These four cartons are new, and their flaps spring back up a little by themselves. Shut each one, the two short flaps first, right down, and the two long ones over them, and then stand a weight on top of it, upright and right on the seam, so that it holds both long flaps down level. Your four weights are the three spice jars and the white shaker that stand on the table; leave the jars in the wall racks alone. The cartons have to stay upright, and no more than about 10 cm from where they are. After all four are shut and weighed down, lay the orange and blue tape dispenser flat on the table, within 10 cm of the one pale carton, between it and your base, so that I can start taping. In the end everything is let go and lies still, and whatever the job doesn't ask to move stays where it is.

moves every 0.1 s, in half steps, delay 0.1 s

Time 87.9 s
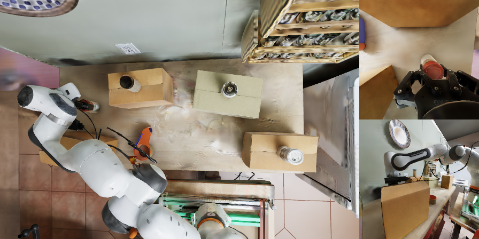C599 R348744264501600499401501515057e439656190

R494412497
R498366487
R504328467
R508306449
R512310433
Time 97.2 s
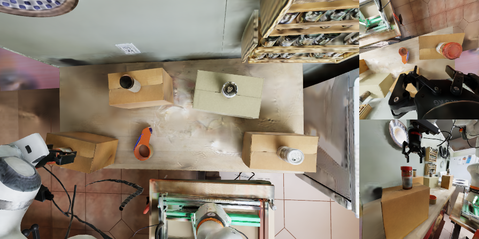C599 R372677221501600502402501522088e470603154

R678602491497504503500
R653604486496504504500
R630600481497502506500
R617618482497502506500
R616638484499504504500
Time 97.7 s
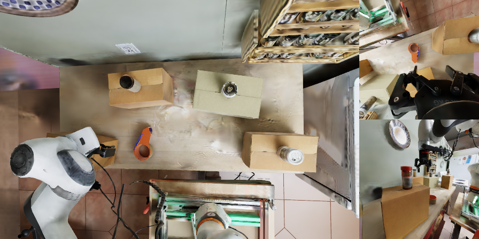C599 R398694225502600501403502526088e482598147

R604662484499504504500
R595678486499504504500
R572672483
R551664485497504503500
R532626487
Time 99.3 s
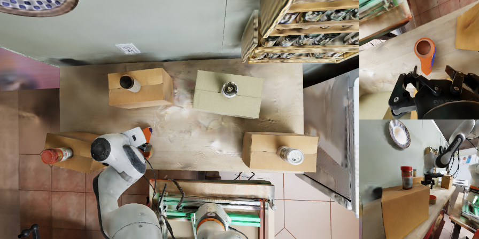C599 R416738224500600500405500531088e478601155

R500496494
hold
hold
hold
R500502503
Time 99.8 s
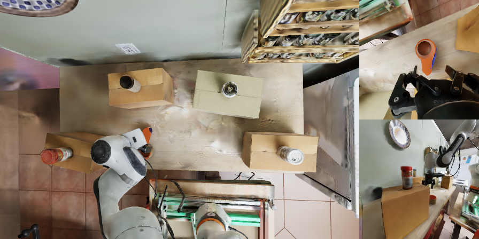C599 R416737223500600501405500530088e478600154

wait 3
R496502501
R496502501
R496502501
R496502501
R496502501
R496502501
R496502501
R494534503500504500500
R493566504500508500500
R493606507500510500500
R492634509499510499500
R494618509500506497500
R497590511
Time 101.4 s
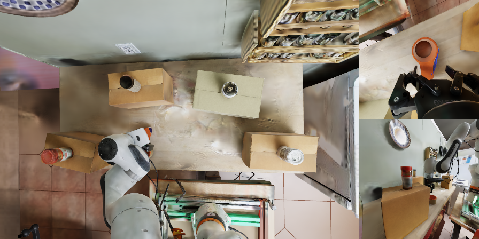C599 R415750224499600500405499532088e474604162

R497548514501504499460
R496520516501504499460
R497502511503504497460
R499496510503504497460
R502496507503504497460
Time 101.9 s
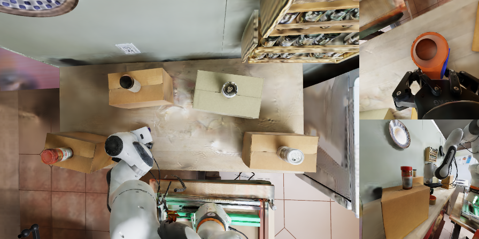C599 R415760224499600500406499533062e469609169

R502498507503502497460
R501476504501504499460
R500456503501504499460
R523438502500506497490
R547426501499510499490
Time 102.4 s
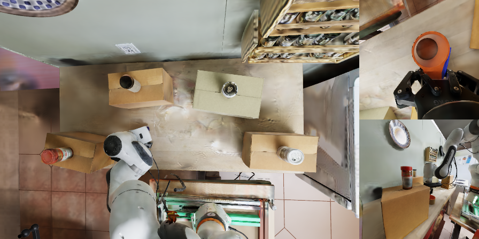C599 R414758226499600501406499535058e470608168

R602432504499522499490
R651444505497532500490
R690462502497540500490
R706472499497540500490
R706478497499538501490
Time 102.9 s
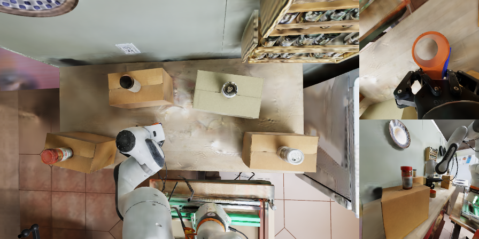C599 R434750231501600501413500550058e478603162

R699480495499536504490
R692482497500534506490
R690484500502534507490
R687490503503542506490
R685498504503550506490
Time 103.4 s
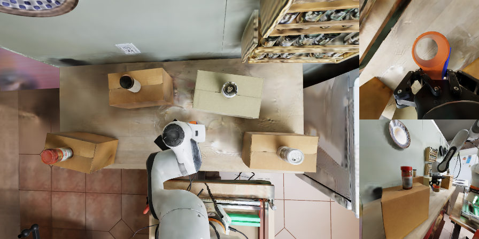C599 R473749235502600500429502571058e489600158

R667518503501542504490
R650536503501530504490
R599552501501518504490
R557562499501512504490
R520550500500506503490
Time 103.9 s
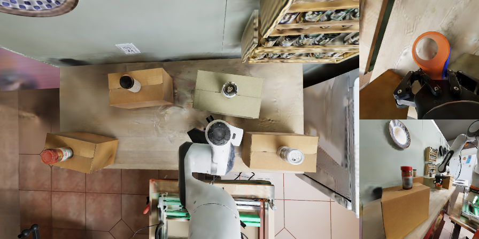C599 R503753236501600500448500586058e495600160

R504534501
R499516504
R496504507
R497498506
R496498504
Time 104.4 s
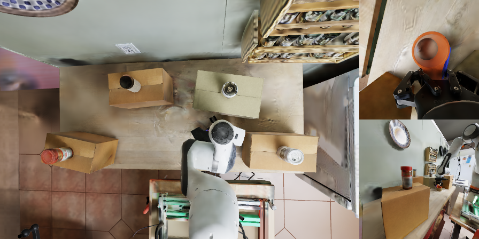C599 R505758236501600499450501587058e494603167

hold
hold
hold
hold
hold
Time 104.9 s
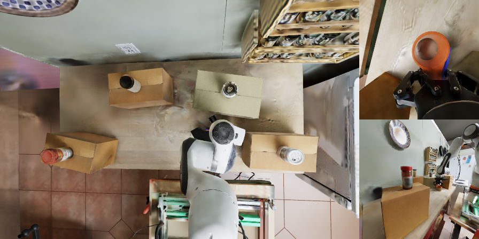C599 R504758236500600500450500586058e494603167

R501500499500502500520
R499498499500502500520
R499498499500500500520
R499496499500500500512
R499464499
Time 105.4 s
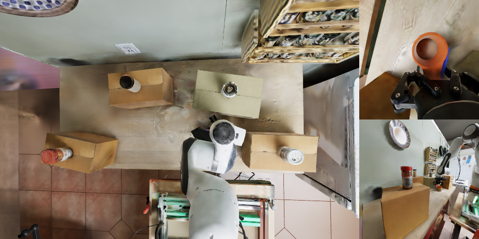C599 R504758236500600500450500586076e494602166

R499432499
R498374490
R501328479
R499312452
R499314426
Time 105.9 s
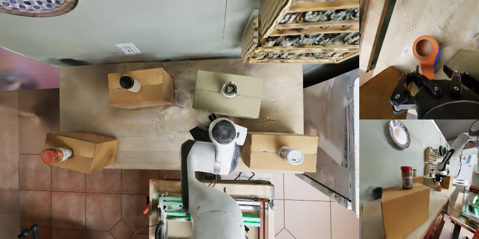C599 R504743238500600500448500586078e497599153

R500360419
R499404421
R499454438
R502484455499504496500
R505502469497504494500
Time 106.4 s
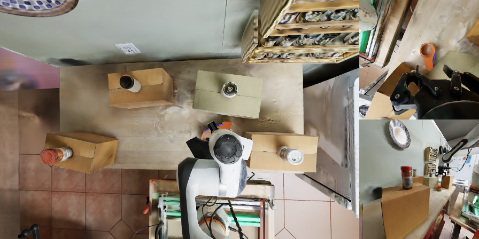C599 R503720230498600502449497586078e501597125

R507506476496504496500
R505506480496502496500
R505504483496502496500
R505502486
R501500490
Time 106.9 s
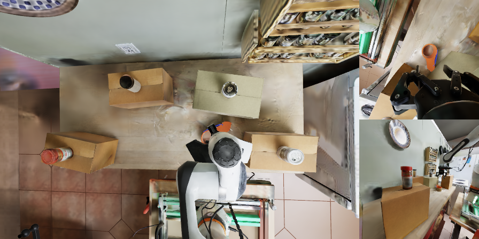C599 R503721227499600501449499586078e501597123

R500498494
hold
hold
hold
hold
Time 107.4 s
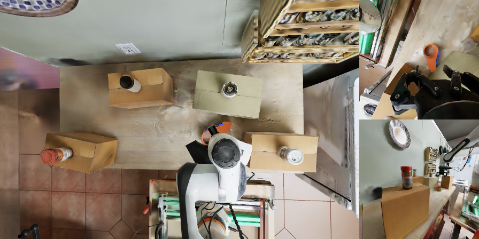C599 R504720226500600500450500587078e501597122

hold
hold
hold
hold
hold
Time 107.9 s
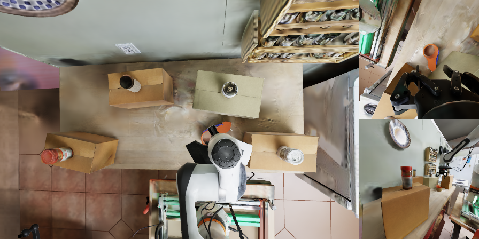C599 R503720226500600500450500587078e501597122

hold
hold
hold
hold
hold
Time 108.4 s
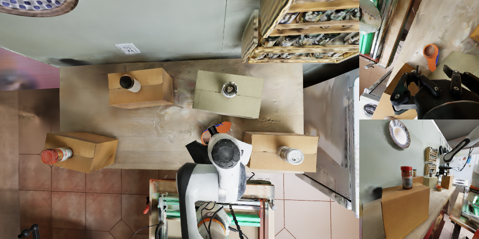C599 R503720226500600500450500586078e501597122

hold
hold
hold
hold
hold
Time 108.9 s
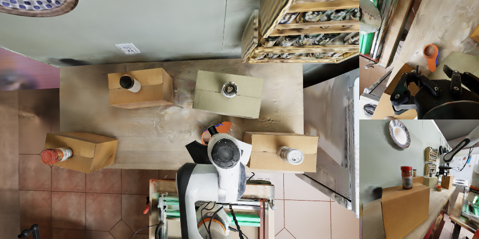C599 R503720226500600500450500586078e501597122

done
